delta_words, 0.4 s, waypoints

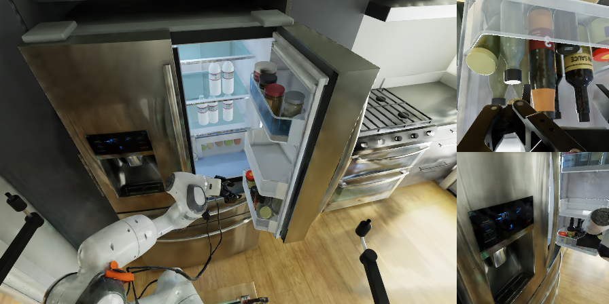R 36 845 653, 73 59 35, -41 -3 91, 69. Camera 1097, 0 68 73, 100 0 0

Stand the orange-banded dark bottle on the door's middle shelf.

R right 20 up 16 near 4 tipnear 1 cw 2 tipright 1 open 2
